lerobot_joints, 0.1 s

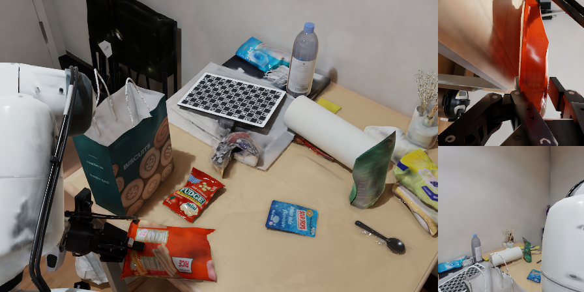R joints 43 52 21 -123 -66 85 -89, 303 174 36, 51 -84 -20, 12 -16 98, 33. Camera -8 -330 971, 54 44 -72, 64 -77 0
{"j1.pos": 42.8, "j2.pos": 52.2, "j3.pos": 21.2, "j4.pos": -123.4, "j5.pos": -66.4, "j6.pos": 84.8, "j7.pos": -88.5, "grip.pos": 38}

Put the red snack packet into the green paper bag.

{"j1.pos": 42.5, "j2.pos": 49.7, "j3.pos": 22.2, "j4.pos": -125.3, "j5.pos": -64.8, "j6.pos": 84.4, "j7.pos": -89.9, "grip.pos": 27}
